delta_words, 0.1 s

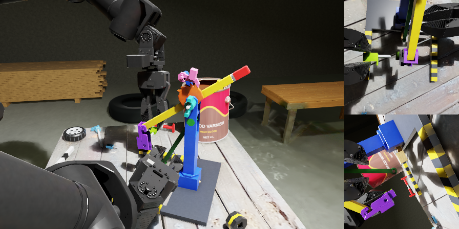R -6 350 533, 20 22 96, -84 -46 28, 23. L -50 344 670, 0 97 -24, -96 7 28, 17. Camera 467, 0 41 91, 100 0 0

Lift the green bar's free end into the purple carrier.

R right 1 down 1 away 2 tipaway 0 close 1 L right 0 close 17
